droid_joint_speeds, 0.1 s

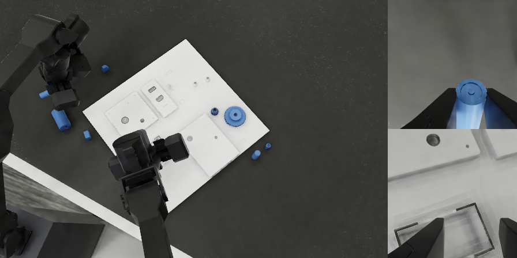R joints 41 94 56 -12 12 -5, 340 -4 85, 61 25 -76, 59 -78 22, 28. L joints 0 134 118 -88 -20 41, 399 313 73, -22 35 -91, -70 -71 -10, 12. Camera 185 -180 897, 27 11 -96, 34 -94 -1

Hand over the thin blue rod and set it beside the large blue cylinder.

[0.00, 0.00, 0.00, 0.00, 0.00, 0.00, 0.67, 0.05, 0.00, -0.01, -0.01, -0.07, 0.21, 0.93]
